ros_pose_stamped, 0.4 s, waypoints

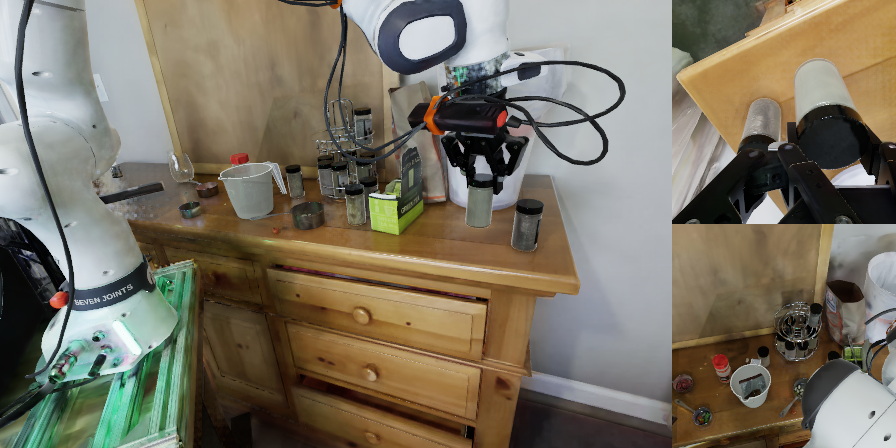R 648 -120 135, 22 8 -97, -38 92 -1, 43. Camera 238 -591 373, 24 86 -44, 94 -32 -11
pose: {position: {x: 0.6484, y: -0.1198, z: 0.1353}, orientation: {x: -0.193, y: 0.974, z: 0.016, w: 0.117}}
gripper: {position: 0.0434}

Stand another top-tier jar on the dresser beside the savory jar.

pose: {position: {x: 0.6605, y: -0.1260, z: 0.1005}, orientation: {x: -0.204, y: 0.971, z: 0.027, w: 0.126}}
gripper: {position: 0.0030}
